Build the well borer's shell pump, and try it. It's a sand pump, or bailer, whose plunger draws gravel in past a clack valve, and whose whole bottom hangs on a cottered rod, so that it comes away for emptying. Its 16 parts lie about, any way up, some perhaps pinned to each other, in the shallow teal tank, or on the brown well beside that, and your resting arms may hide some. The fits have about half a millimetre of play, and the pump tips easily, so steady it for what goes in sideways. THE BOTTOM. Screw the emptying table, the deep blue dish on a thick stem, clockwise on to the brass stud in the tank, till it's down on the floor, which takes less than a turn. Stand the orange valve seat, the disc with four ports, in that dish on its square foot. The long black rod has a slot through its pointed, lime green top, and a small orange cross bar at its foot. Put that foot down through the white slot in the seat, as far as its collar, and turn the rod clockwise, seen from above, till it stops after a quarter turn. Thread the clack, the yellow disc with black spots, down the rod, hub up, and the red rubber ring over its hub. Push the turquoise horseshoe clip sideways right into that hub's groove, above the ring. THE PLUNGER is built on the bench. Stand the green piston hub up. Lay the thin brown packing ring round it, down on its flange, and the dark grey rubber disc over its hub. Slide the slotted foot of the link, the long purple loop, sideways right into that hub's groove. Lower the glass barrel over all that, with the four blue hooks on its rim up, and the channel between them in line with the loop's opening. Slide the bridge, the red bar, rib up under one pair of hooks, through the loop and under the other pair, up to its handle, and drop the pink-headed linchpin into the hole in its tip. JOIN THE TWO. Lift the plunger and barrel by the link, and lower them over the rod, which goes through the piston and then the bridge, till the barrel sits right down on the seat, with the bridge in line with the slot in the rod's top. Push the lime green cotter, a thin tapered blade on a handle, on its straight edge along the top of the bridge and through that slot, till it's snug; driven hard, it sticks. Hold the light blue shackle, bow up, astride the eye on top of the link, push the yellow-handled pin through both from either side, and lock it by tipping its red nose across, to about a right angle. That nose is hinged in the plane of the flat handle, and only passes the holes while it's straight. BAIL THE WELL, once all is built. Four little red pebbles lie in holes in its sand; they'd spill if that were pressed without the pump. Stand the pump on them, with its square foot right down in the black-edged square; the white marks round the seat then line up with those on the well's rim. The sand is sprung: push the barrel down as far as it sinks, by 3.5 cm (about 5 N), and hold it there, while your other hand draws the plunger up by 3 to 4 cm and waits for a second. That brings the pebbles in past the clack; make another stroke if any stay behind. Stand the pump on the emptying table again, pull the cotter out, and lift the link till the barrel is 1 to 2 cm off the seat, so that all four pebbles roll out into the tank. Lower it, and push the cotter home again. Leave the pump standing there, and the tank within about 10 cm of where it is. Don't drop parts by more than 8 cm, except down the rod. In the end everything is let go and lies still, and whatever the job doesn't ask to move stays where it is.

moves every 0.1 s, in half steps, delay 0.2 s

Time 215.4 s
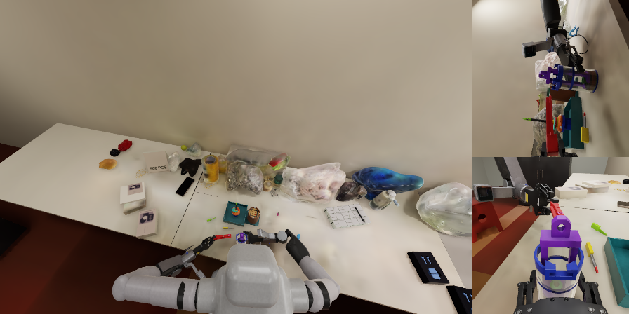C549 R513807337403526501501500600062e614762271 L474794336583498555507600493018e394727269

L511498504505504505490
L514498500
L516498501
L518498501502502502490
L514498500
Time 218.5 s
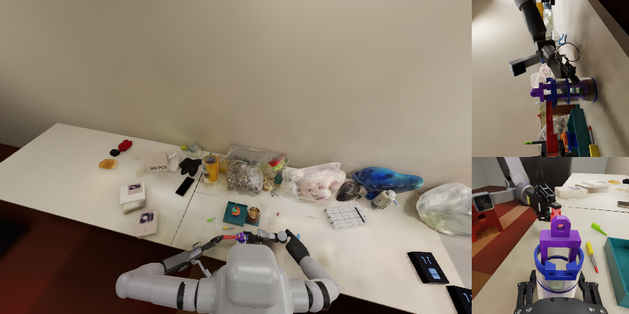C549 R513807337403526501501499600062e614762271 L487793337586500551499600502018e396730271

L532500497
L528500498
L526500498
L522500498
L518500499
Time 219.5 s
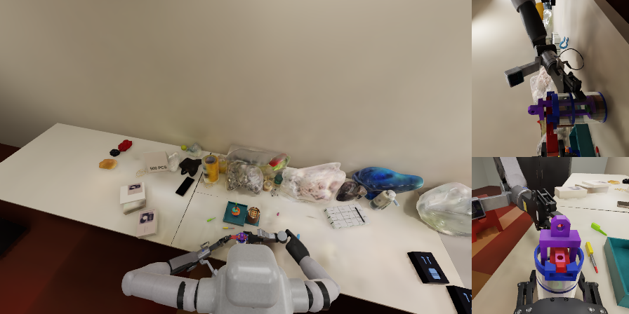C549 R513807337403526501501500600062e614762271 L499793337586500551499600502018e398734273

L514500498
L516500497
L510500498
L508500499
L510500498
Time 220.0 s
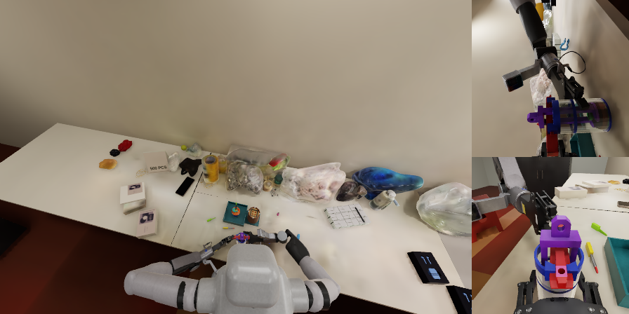C549 R513807337403526501501500600062e614762271 L502793337586500551499600502018e399736274

L510500498
L508500497
L508500497
L508500497
L508500497
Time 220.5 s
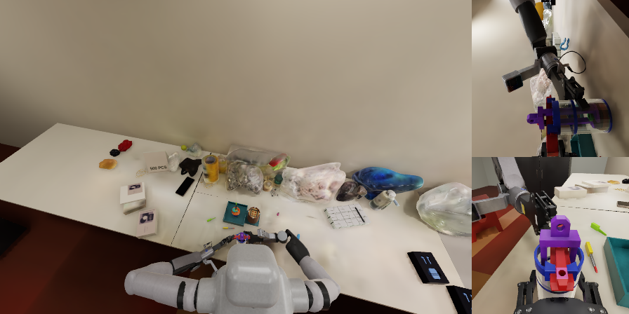C549 R513807337403526501501500600062e614762271 L502793337586500552499600502018e399736274

L508500497
L508500497
L508500497
L508500497
L508500497
L508500497
L508500497
L508500497
L508500497500502498514
L508500497500502498510
L502502498500500500507
L496502501
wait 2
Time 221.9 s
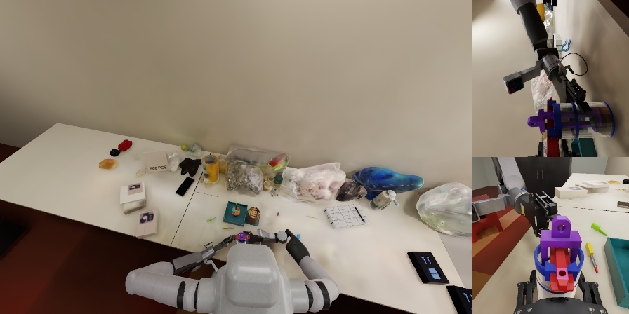C549 R513807337403526501501500600062e614762271 L503793337586500551499600502028e399737274

L487500492
L473500484
L480502487
L484502488
L482498487
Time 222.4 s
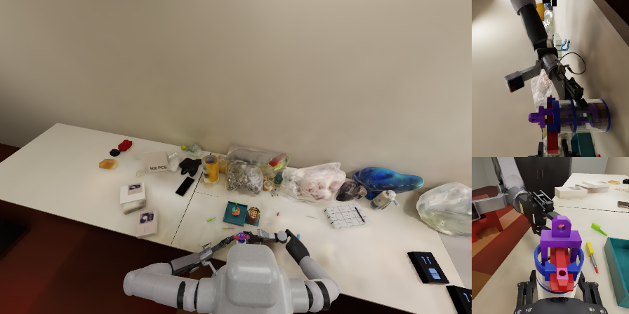C549 R513807337403526501501500600062e614762271 L500793335586500552499600502028e398735273

L480502487
L484500490
L489500492
L489502492
L488500490
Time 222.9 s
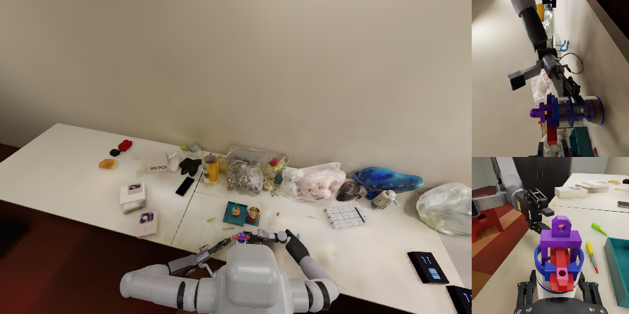C549 R513807337403526501501500600062e614762271 L496793332586499551499600502028e397733271

L486502490
L491502495
L496502499
hold
hold
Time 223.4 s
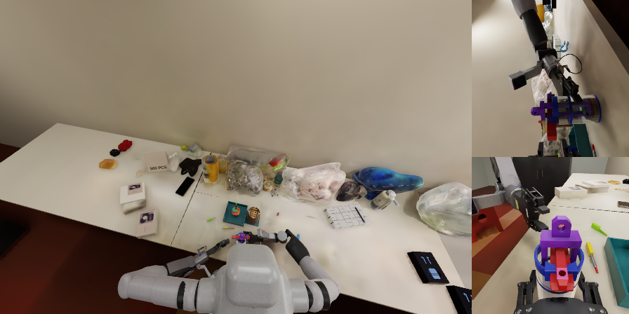C549 R513807337403526501501500600062e614762271 L494793331586499551500600502028e396731271

hold
R500500500498500500514
R500500500498500500510
R500502500500500500508
hold
hold
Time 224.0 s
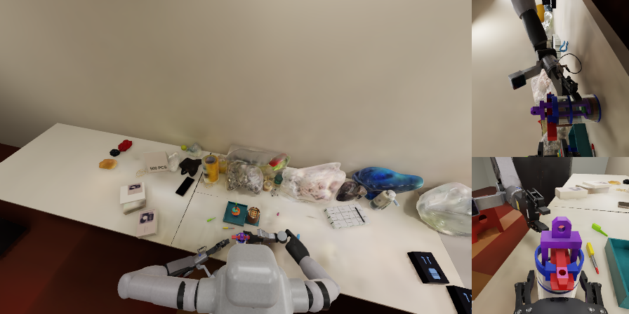C549 R512807337403526501500500600070e614762271 L494793331586499551499600502028e396731271

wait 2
R510498500
R522494500
R539490502
R542490499
R534492499
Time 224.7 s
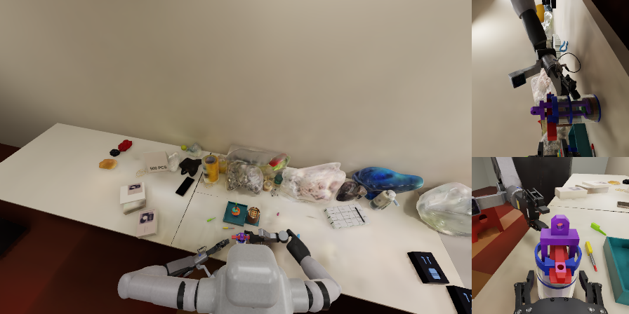C549 R516806337403526500500500600070e615761271 L494793331586499551499600502028e396731271

R528492498
R524494498
R522496498
R518496499
R518496499
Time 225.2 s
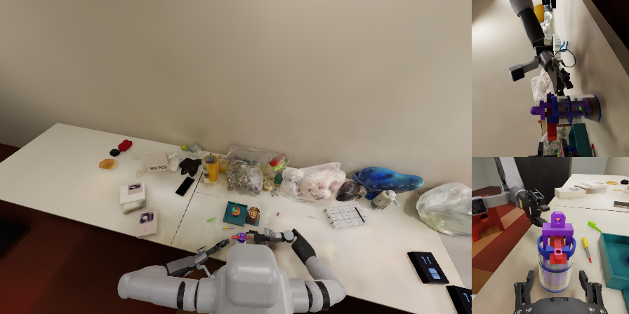C549 R523804337403526501500500600070e619758269 L494793331586499551499600502028e396731271

R516494499
R516496497
R514496498e515486504
R508498499e511488506
hold
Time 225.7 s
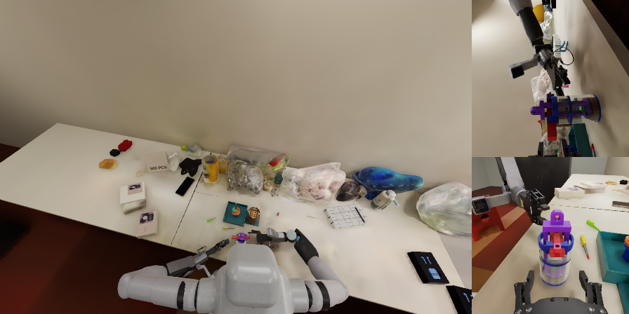C549 R527803337403526501501500600070e621756269 L494793331586499551499600502028e396731271

hold
hold
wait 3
R518494513497504496460
R537490527497510492460
R553490540498514490460
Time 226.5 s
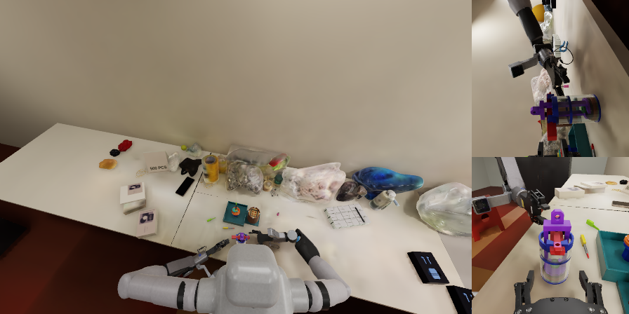C549 R528803337404527501501501600058e623754269 L494793331586499551499600502028e396731271

R559492541498514488478
R562496543498514488490
R539496526499508492500
R539498528499510492500
R551498538498514490500
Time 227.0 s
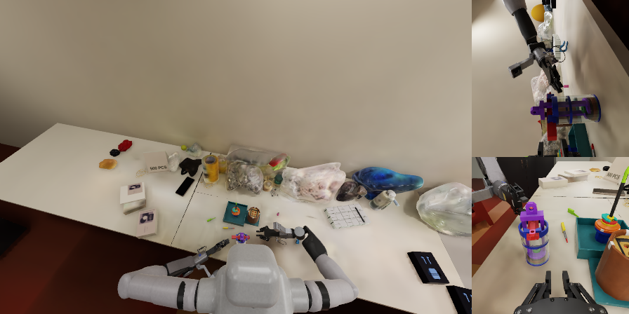C549 R541802346407535511512502599017e628749269 L494793331586499551499600502028e396731271

R564498546498514488500
R541500530499508492500
R541498530499510492500
R550498536496514490500
R564498546498516488500
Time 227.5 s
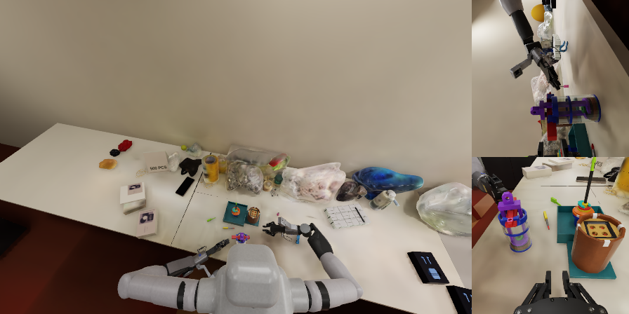C549 R552802354411542519522503597017e630745270 L494793331586499551499600502028e396731271

R541498530499510492500
R541498530499510492500
R551498538498512490500
R565496548498516488500
R542496532499510492500
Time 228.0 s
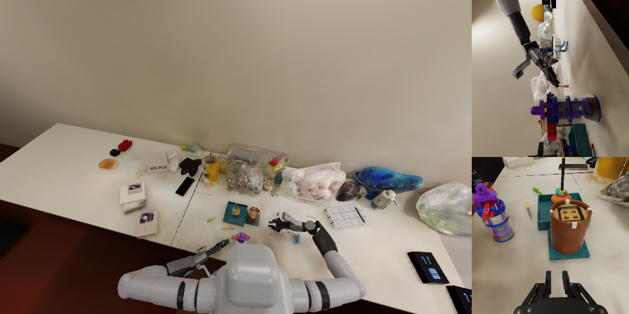C549 R564802363418550527533503594017e632742271 L494793331586499551499600502028e396731271

R541498530499510492500
R552500536498512488500
R560498543498514488500
R542496532501510492500
R534500525499508494500
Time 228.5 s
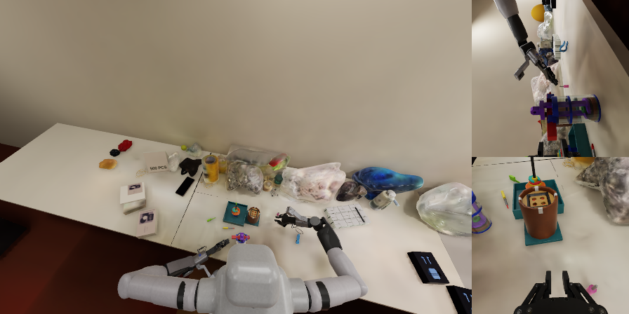C549 R577802372426558534543502590017e633740273 L494793331586499551499600502028e396731271

R532504523499508494500
R530504522499506494500
R521504517499506496500
R516504514499504496500
R514504510499504496500
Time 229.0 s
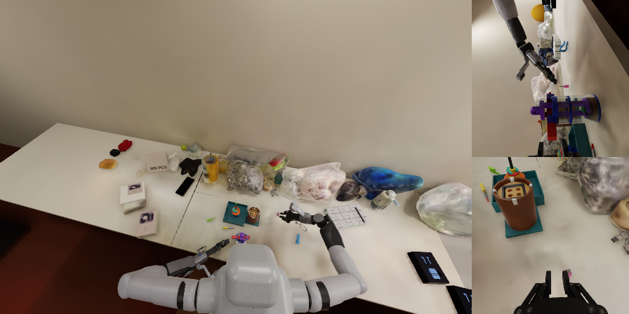C549 R584802377431561538549500587017e633740275 L494793331586499551499600502028e396731271

R512504510
R511504508498502498500e493510505
R511504508498502498500
R510500511500504498500
R507502505
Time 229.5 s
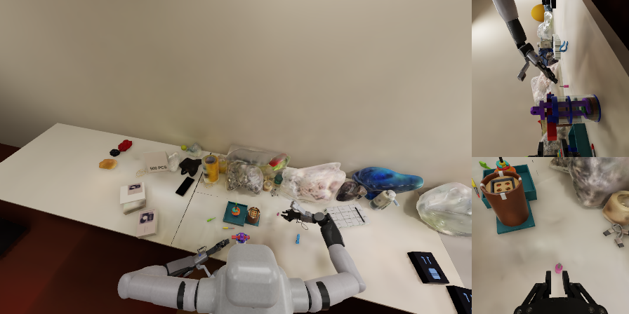C549 R587803380433563539551500586017e632740276 L494793331586499551499600502028e396731271

R503500504
hold
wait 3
R491508506
R482518511
R470528515
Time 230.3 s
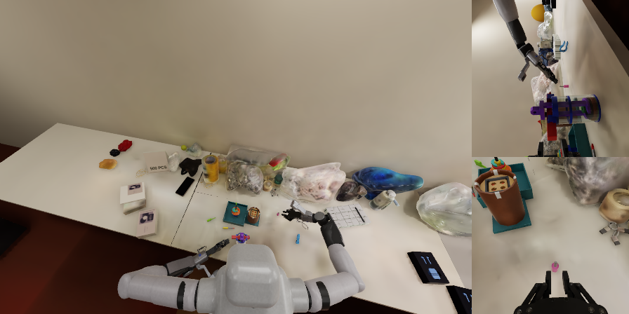C549 R588804381435564540552499586017e631742277 L494793331586499551499600502028e396731271

R464534518
R470528515
R477518510
R491508506500500500484
R496504501500500500484
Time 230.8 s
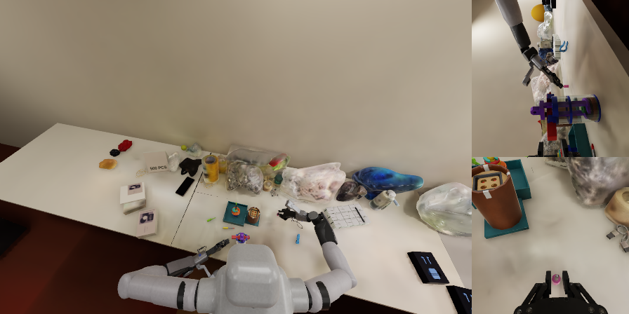C549 R582810385435564540552499585017e628745280 L494793331586499551499600502028e396731271

R500502500500500500493
hold
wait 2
R500486498
R500472498
R500446500
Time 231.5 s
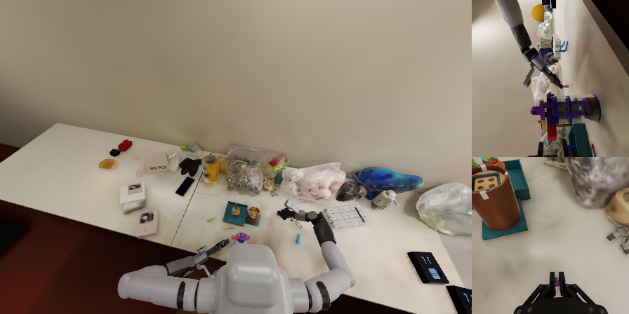C549 R581810385435564540552499585005e628745280 L494793331586499551499600502028e396731271

R502430500
R502452500
R502482502
hold
hold
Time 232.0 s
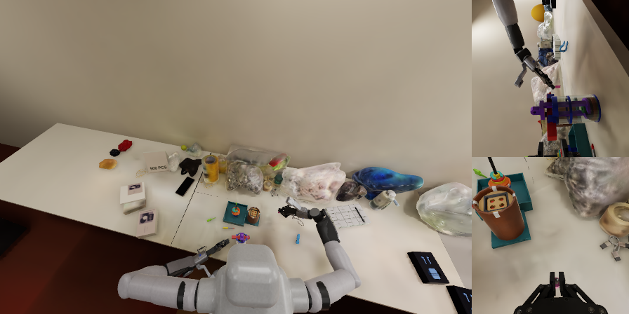C549 R581799385435564540552499586005e630742279 L494793331586499551499600502028e396731271

R495492497497500509496 L501490506497506494500
R489484492494502515496 L500482514492510491500
R480474489490504524496 L499468533489514484500
R471468484487504531496 L500458538484518478500
R471466486487506532496 L505452544482518479500
R471468484487506532496 L509450541483520481500
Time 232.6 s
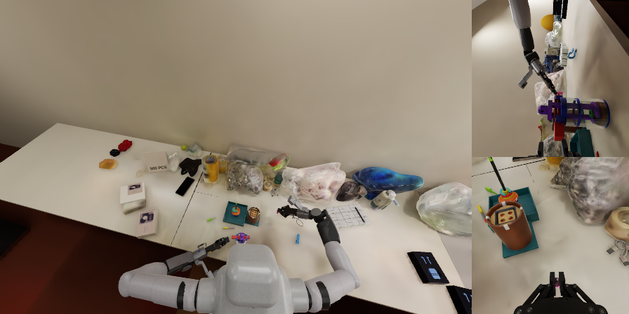C549 R577794383425555537552514584005e630743278 L494788334591494542511599491028e397731274

R471468482487504534496 L514448538483520481500
R471468482485504535496 L516446538481518481500
R473470482485504533496 L525442532479518481500
R471468482487504532496 L529440530479520481500
R469466483487504534496 L534438525479520483500
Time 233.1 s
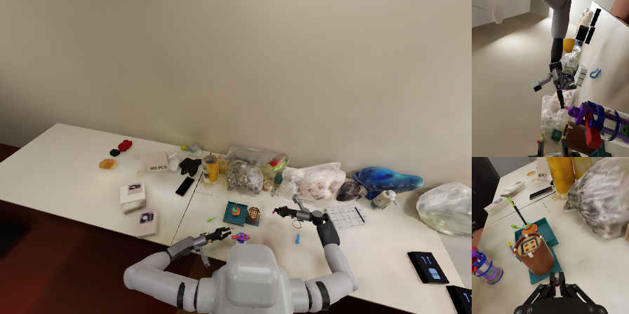C549 R569785379413534535547539579005e628747276 L497775343595484528525591468028e399732280

R469466483485504535496 L538438524477518485500
R469468483485504535496 L542444520475518486500
R469468481487504532496 L545448517475520484500
R469468481487504532496e492514477 L545460517473520486500
R471466482485504535496 L546470519474518488500
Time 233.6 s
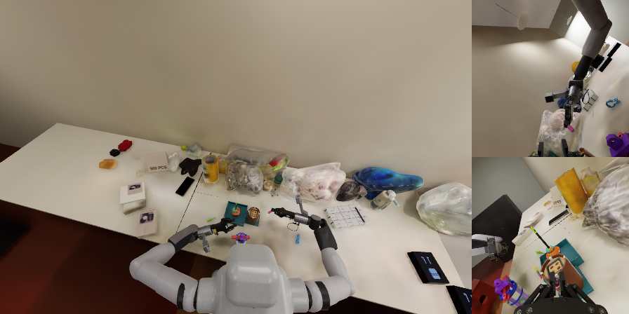C549 R561775375407510536534562571005e625751272 L506761349595475518531576443028e403732289

R469470481485504533496 L546480519474516488500
R469468481485504533496 L545488517472516488500
R469466481485504535496 L547496517470516489500
R471468482487506534496 L547502517472516490500
R471468480487504534496 L549504514472518490500e541526528
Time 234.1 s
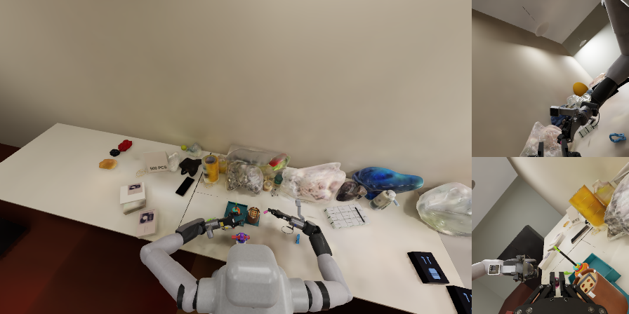C549 R554765371409486540515578561005e621756266 L517756355593467513530553421028e410733302

R471468480485504535496 L547504517470516489500
R471470484487504531496 L543504515472512490500
R475474484490502526496 L538504510479512493500
R482478487491502522496 L530502509483510495500e525524506
R491488493494502511496 L519502505491506495500e512530488
